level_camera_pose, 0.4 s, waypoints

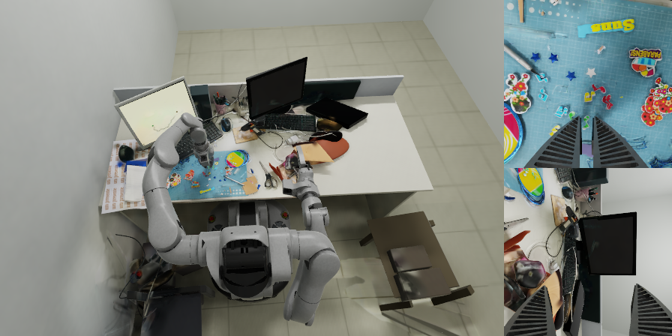R 191 1023 636, -6 33 94, -3 -94 33, 119. L -267 1285 757, 0 100 0, -98 0 -21, 16. Camera 1308, -1 87 50, 100 2 0
R548756409494533594497406533119 L433821439500600500402500479016

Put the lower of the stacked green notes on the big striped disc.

L434824439500600500402501480017
